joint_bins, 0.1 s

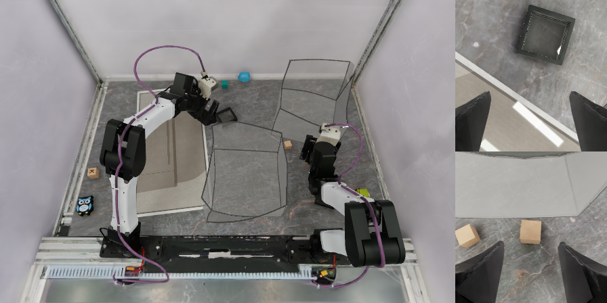R joints 5 74 21 29 19 7, 347 -321 84, 89 -23 -39, -25 -97 0, 60. L joints -19 122 95 -21 21 17, 495 85 84, 47 -54 -69, -71 -70 6, 85. Camera -167 -24 966, 49 2 -87, 3 -100 -1

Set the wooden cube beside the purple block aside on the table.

128 128 128 128 128 128 179 127 135 139 121 129 133 255
